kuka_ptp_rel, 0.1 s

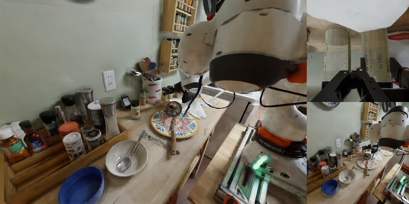R joints 78 63 -76 -143 152 127 -102, 584 -71 73, 82 2 -58, 0 100 3, 43. Camera 88 565 407, 63 -63 -46, -69 -72 4

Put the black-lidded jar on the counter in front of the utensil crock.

PTP_REL {A1 -0.07, A2 -0.13, A3 0.06, A4 0.03, A5 -0.06, A6 -0.02, A7 -0.21}
GRIP(3.5)
